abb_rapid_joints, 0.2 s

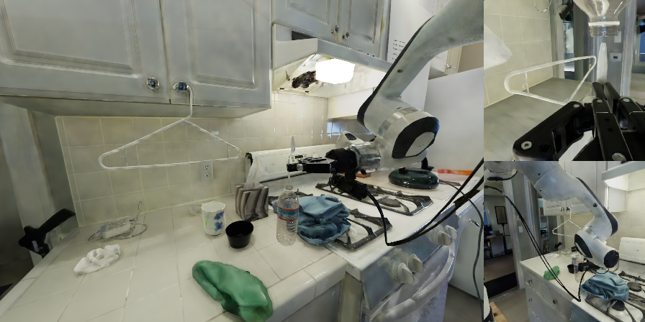R joints -18 11 -12 -135 91 95 -145, 556 -20 250, 55 83 -11, -83 55 0, 8. Camera 253 339 350, 84 -52 -16, -53 -85 -4
MoveAbsJ [-17.7,11.3,-11.9,-134.5,91.0,95.4,-145.0], vmax, fine, tool0;
g_MoveTo 7.6;

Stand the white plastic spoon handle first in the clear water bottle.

MoveAbsJ [-17.9,12.0,-11.8,-134.3,91.0,95.2,-145.4], vmax, fine, tool0;
g_MoveTo 0.0;
